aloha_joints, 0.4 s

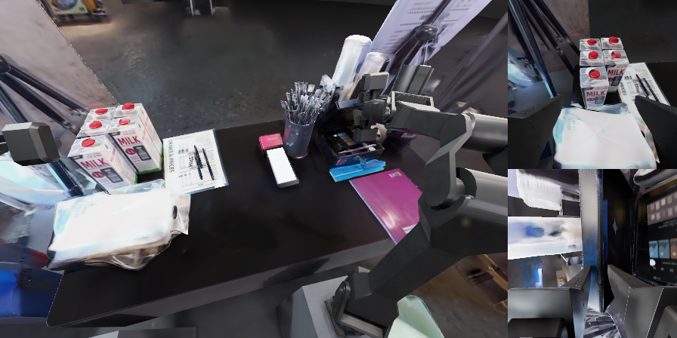R joints -31 104 76 1 -20 76, 485 -506 203, 89 -15 -43, -43 0 -90, 20. L joints 0 69 75 -44 0 1, 352 279 296, 79 0 -62, -1 -100 -1, 86. Camera 24 -80 535, 63 -13 -77, -20 -98 0
[-0.004, 1.205, 1.308, -0.768, 0.002, 0.010, 1.00, -0.544, 1.808, 1.322, 0.013, -0.343, 1.331, 0.24]

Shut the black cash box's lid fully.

[-0.004, 1.205, 1.308, -0.768, 0.002, 0.010, 1.00, -0.569, 1.747, 1.208, 0.066, -0.346, 1.318, 0.52]
